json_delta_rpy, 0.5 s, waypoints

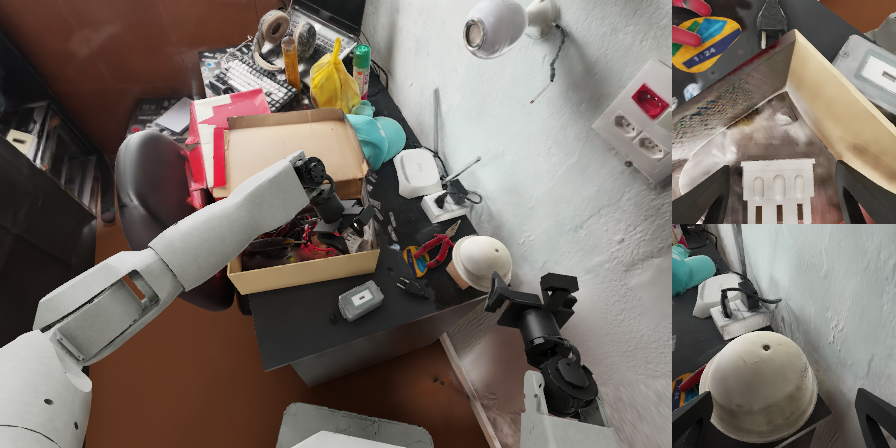R 444 -240 179, 93 2 -36, 1 -100 -3, 89. L 518 94 87, -29 -55 -79, -92 38 7, 65. Base. Head 10 59. Camera 150 70 790, 50 9 -86, 17 -98 0

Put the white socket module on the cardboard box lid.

{"right": {"position": {"x": 0.0, "y": 0.0, "z": -0.1}}, "left": {"position": {"x": -2.9, "y": -3.6, "z": -5.3}, "rotation": {"roll": -0.2, "pitch": 0.4, "yaw": -0.4}, "grip": 0.26}, "base": {"forward": -0.3, "left": -0.1, "turn_left": 0.0}}
